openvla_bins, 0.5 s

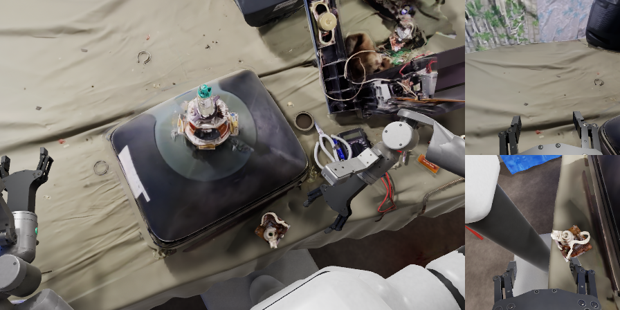R 203 145 845, -60 71 38, -51 -70 50, 72. L -441 4 760, -23 -83 51, 97 -23 7, 72. Camera 1007, 0 -26 -97

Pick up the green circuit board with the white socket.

124 133 133 132 123 125 255 128 128 128 128 128 128 255
